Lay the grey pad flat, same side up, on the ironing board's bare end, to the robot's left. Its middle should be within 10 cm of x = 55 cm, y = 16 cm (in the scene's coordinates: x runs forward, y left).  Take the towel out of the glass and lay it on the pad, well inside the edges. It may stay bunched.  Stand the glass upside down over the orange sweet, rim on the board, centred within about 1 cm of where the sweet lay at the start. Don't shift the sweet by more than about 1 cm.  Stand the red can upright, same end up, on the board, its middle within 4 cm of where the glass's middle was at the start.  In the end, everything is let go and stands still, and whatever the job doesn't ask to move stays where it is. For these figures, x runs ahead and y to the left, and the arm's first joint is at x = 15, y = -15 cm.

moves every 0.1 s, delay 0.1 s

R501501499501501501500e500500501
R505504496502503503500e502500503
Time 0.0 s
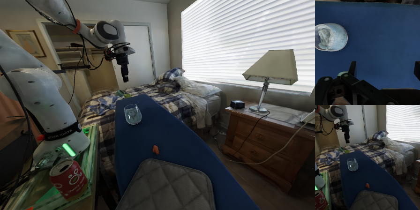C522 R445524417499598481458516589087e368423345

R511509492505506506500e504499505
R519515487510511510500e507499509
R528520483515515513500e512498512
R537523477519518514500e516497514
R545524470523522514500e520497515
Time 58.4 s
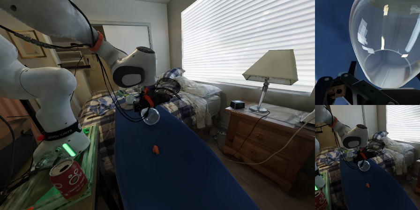C522 R477566384483591538410502456087e408443299

R507503481496498500500
R505504484497498500500
R503504486497498500500
R502504487497498501500
R502504488496498501500
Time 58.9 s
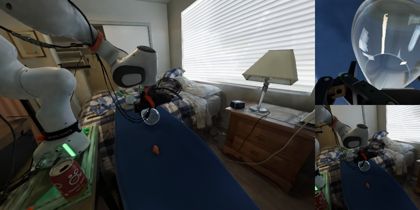C522 R478566382484591538410502456087e407443298

R502504489496498501500
R503503491497498500500
R503502495498499500460
R502501499499500500460
R500500502500500500460
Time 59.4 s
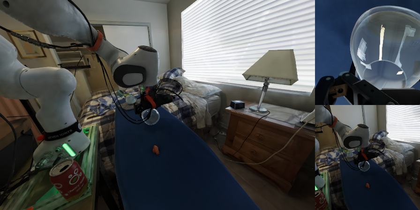C522 R478567378483592535411500455084e407443298

R500500502500500501460
R500500503500500501460
R500500503501501500460
R500500502
hold
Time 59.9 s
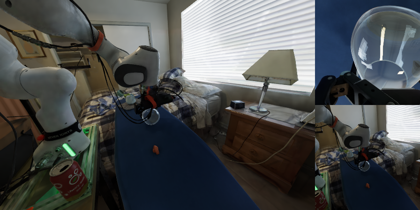C522 R479567378482592534411500454082e408443298

hold
hold
hold
hold
hold
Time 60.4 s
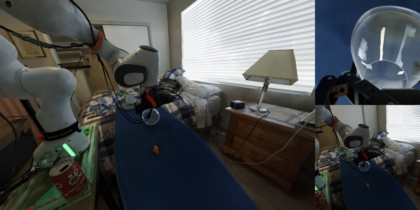C522 R479567379482592534411500455082e408444298

hold
hold
hold
hold
hold
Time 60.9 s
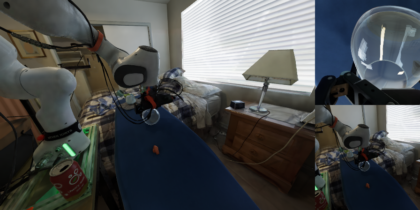C522 R479567379483592535411500455082e407444298

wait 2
R498490500497499499490
R499480499495499498490
R500473497488500495490
R501471492482500493490
R501480486475500491490
R501492482471500490490
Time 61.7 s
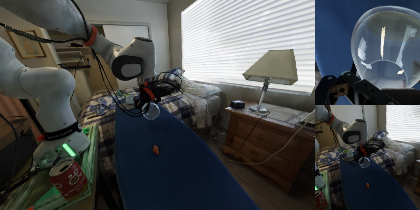C522 R480560380489595531410504456082e403441300

R500500480469501490490
R501505479469501490490
R504505479469501490490
R505505480470501489490
R507504480470502489490
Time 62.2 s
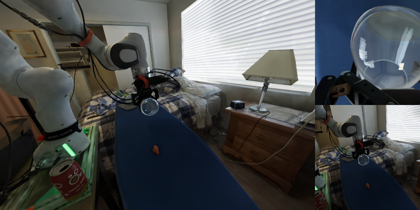C522 R481558376503600501410503456082e398431314

R506504481471502489490
R506503481470502489490
R506502480470502489490
R507501481470502489490
R508500481470502488490
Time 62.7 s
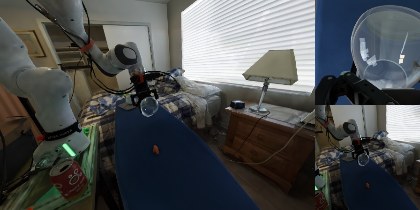C522 R482558372517594471410503456082e397425330

R511499480470502488490
R513497479470503488490
R518496473471503488490
R521496469472502488490
R523496466475502489490
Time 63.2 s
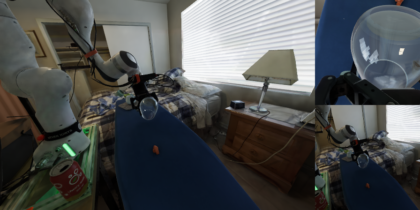C522 R484559364528579446410502457082e399424346

R524496464477501490490
R523495464479501491490
R523495462481502492490
R521495459482502493490
R519495458483502493490
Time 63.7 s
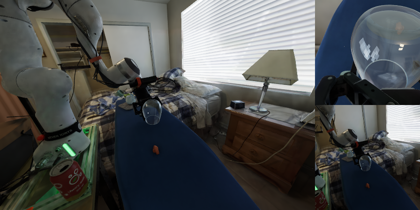C522 R490560352535563431410502457082e403425359

R515496457485502494490
R511496457486502494490
R506497458488502495490
R500499459490501496490
R498500469492501497490
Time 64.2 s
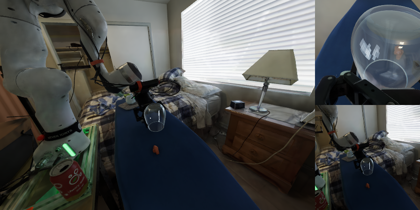C522 R493560338538552423410503457082e405427365

R495500473494501498490
R495500477495501499490
R495500478496501499490
R495500480496501499490
R495499482497501499490
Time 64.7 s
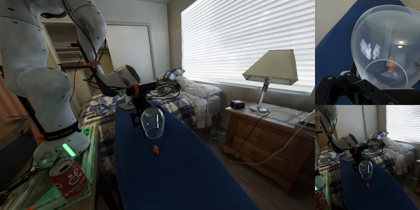C522 R491560330538548421410502457082e406427365

R495499485
R496499486
R496499487
R496499488
R496499489
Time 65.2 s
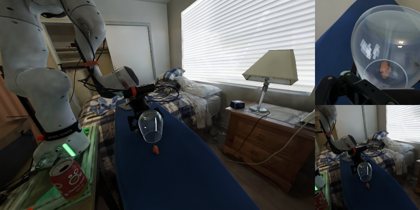C522 R490561325539547420410502457082e406427364

R497498491
R498498494
R499497495
R499497496
R500497496
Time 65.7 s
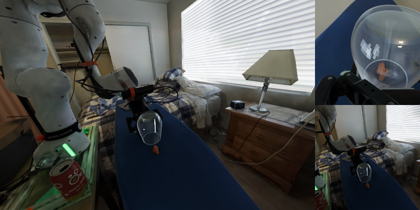C522 R489561324539547420410502457082e406427363

R500497496
R500497496
R500497497
R500497498
R500497499
R500497499
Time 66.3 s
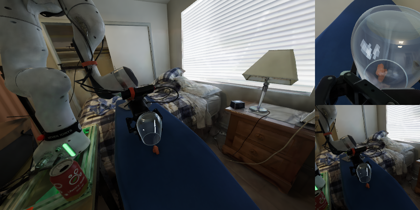C522 R489561323538547420409502458082e406427362

R500498500
hold
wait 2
R501501499
R503501496
R504502495
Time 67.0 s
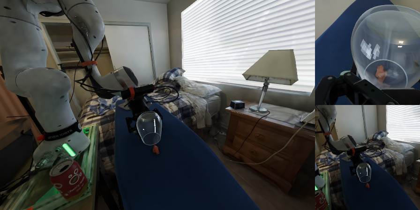C522 R489560322538546420409502458082e406427362

R505502492
R505503490
R506504490
R507505490
R508506491
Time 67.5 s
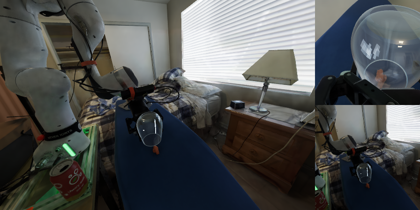C522 R489560320538545419409502458082e407427362

R509507492
R509509492
R510510492
R510510493
R509511494
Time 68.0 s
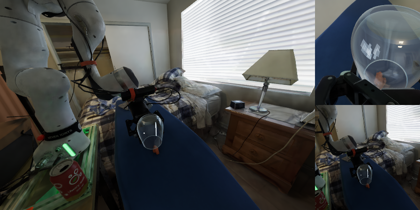C522 R490561318538546420409501458082e408427363

R509513496
R508513497
R508514498
R508515499
R508515500
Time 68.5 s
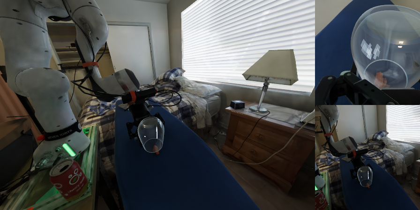C522 R490564317537546420409501458082e410429367

R507516500
R507516500
R507514500
R507513499
R506513499
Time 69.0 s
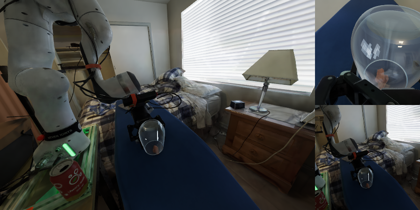C522 R490566317538546420409501458082e412432372

R506514499
R506514500
R506512500
R506511500
R505510500
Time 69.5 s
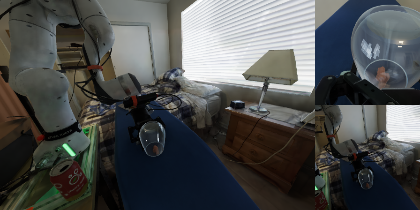C522 R491568317538545420409501458082e414433375

R505509500
R505509500
R505509500
R504507499
R503505499
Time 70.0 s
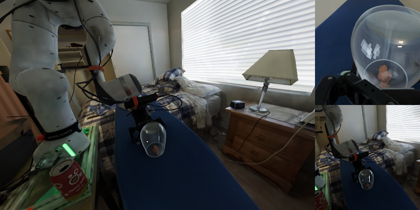C522 R491569317538546420409502458082e414434376

R501503499
R500502500
R498502501
R500500500500500500490
hold
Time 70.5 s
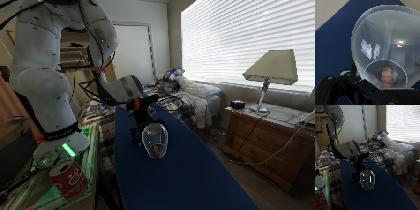C522 R493570316539545419409502458082e416436379

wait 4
R498499501
R497498501
R495497502
R493497503
R493498503
R493499503
R493500503
R493500503
R493500503
R493500503
R493500503
R493500503
R493500503
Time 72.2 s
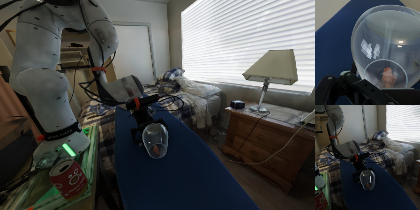C522 R493570316539544419409502458082e416436379

R494500503
R495500502
R496500501
R497500500
hold
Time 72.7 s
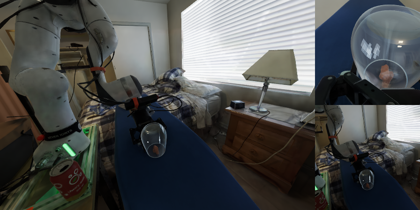C522 R492570317539545420410502457082e415436379

hold
hold
hold
hold
R501500499500500500514
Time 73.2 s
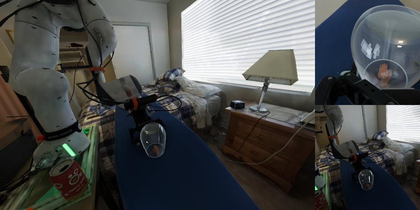C522 R491570317539545420409503458082e415435378

R501500499500500500505
R501500499500500500505
R502499500
R504499500
R505499500
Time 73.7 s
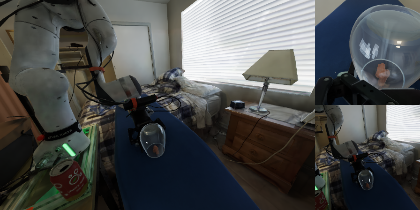C522 R490570317539545420409502458087e415435378

R505499500
R505498500
R504498500
R503499500
R502499499
R499499501
R497498504
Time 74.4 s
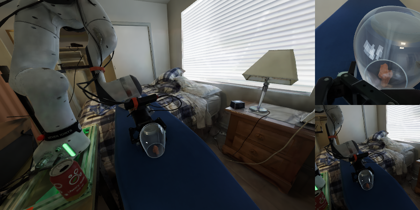C522 R491570317539545420410503458087e415435378

R495498506
R494497509
R490495515
R486493520
R482489525
R479485529
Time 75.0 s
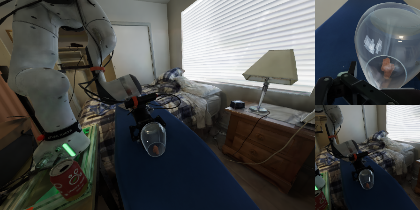C522 R491569322540546420410504457087e413434377

R479471527
R479457524
R481443517
R480434511502502503500
R479435507504502505500
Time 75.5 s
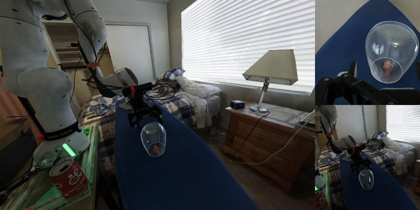C522 R489556331542540418410504456087e404428364

R479439506506502505500
R482450508507500504500
R484460505505500503500
R486475501503500503500
R488487500
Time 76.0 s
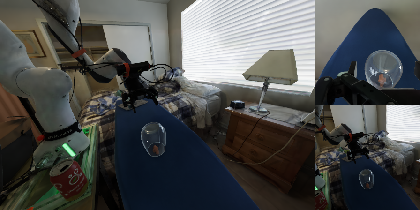C522 R486536333539544419409504458087e396425328

R490494499
R491497499
R492497498
R493497498497500501500
R495497498
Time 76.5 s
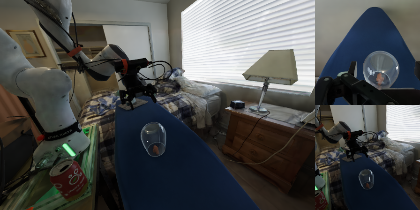C522 R485534333539546420409503458087e393427322

R497498499
R498499499
hold
hold
hold
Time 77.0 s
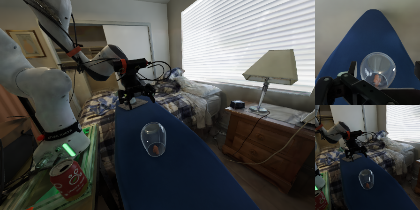C522 R484534333539545419409502458087e393427321

hold
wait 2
R499500497500501500500e499500501
R495501490501505500500e497499502
R489503480503511500500e493498503
R482505470505517500500e488497506
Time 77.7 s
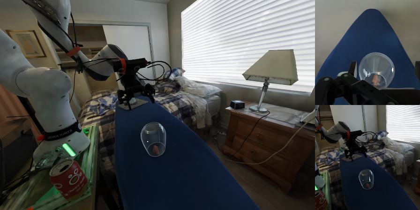C522 R483534332537545419408502460087e392427321

R475506461506524500500e485495510
R469508455508529499500e483494515
R463510453509535497500e484493520
R459513454509539496500e486492526
R455516457510542495500e490491531
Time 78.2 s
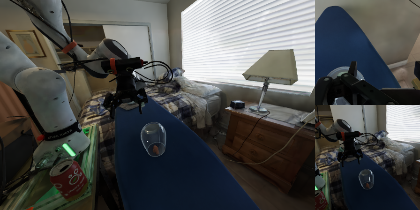C522 R469536316507553416400501492087e385426322

R453518463509545494500e495491535
R453519468509547493500e500491537
R455521475508548493500e506492537
R458521481507548493500e512493535
R463522487506547493500e517494532
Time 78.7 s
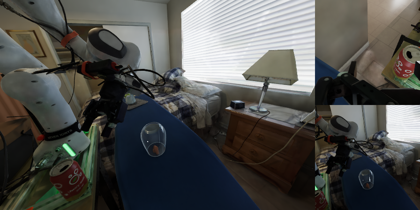C522 R447541303465565433412502548087e378424330

R468521491505545493500e521495528
R475521494504543493500e523496524
R481520497503540494500e525497519
R487518498502536494500e525498514
R492516498501531495500e525498510
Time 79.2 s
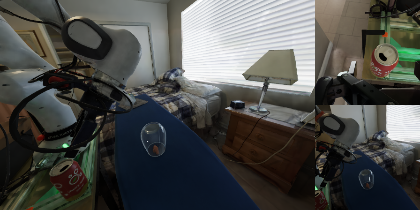C522 R432547301442574467449499586087e378423338

R497514498500525496500e524499507
R502512498499518498500e522499504
R505509497498511499500e520500501
R507508497497506500500
R508507497497504500500
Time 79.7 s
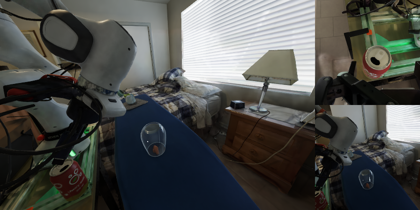C522 R429549301438577484471497596087e381422340

R508507497497503500500
R508507496497503500500
R507506496497503500500
R505504497
R503502498
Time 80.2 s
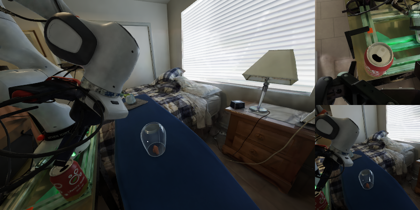C522 R430551301438577484474499597087e383422340

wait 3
R498499501
R498499501
R498499501
R498499501
R499499501
R498499501
R498499501
R498499501
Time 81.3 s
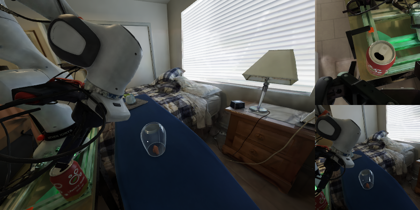C522 R431551300437576484475500597087e386422340

R498499501
R498500501
hold
hold
hold
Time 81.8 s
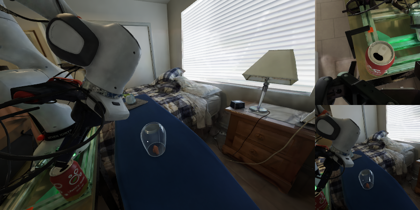C522 R431551301438577484475500597087e385422340

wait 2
R497509499
R494519498
R490529497
R486536495
R489529493
R489526490
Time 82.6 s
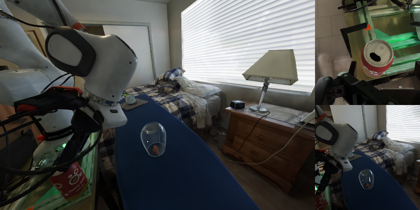C522 R428557302439577485475499597087e386422340

R490523489
R492518489
R491518489
R492517489
R492517489
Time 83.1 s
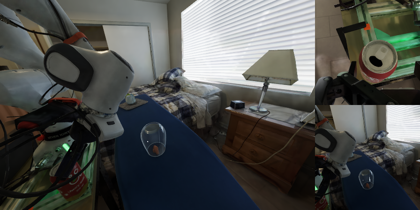C522 R424564302438577486475498597087e390423339

R493514490
R494513490
R495512490
R495512490
R494513490
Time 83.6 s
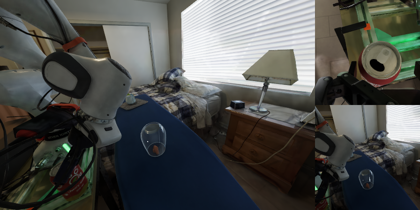C522 R422567301438577486475498597087e392423339

R494512490
R495510490
R497508490
R499506491
R499505491
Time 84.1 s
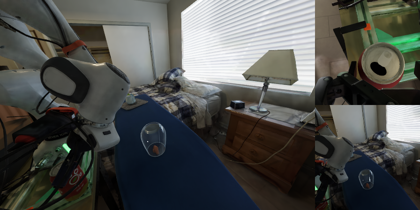C522 R421569301438577486475498597087e393423338

R499505491498499501460
R499504491498499501460
R499504493498499501460
R500503495499499501460
R501501497499499500460
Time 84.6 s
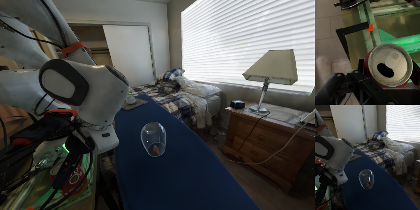C522 R420570299438577484475499597066e394423338

R502501498499500500460
R502501498499500500460
R502501498499500500460
R502501498
R502501498
R502501498
R502501498
R502501498
R502501498
R502501498
R502501498
R502501498
R502501498
R502501498
R502501498
R501490499
R501479499
R503462506
R505446513
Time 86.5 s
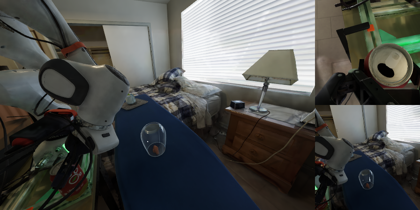C522 R420569299438576484475500597065e393423338

R511441525
R515443536
R516451545
R515458547
R515466547
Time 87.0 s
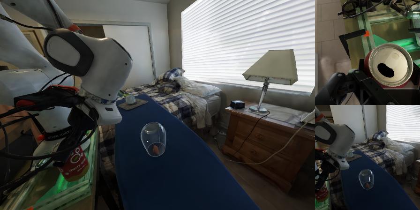C522 R424554305438576482474502596065e380422341

R514471547
R514476546
R514479546502501502490
R515483546502501502490
R515485546502501502490
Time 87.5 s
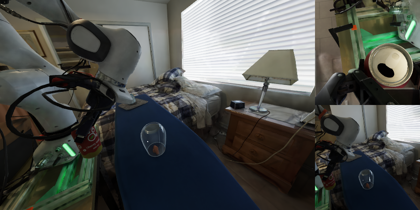C522 R431548319439577481473502596065e377422342

R515488547502501502490
R515490546502501503490
R515491547502501504490
R515491546502502504490
R515491547502502504490
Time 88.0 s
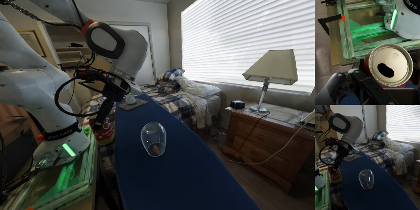C522 R437547332441578481473502596065e380422344

R515491547502502504490
R515490547502501504490
R515490547502501504490
R515490548502501505490
R515491548501501505490
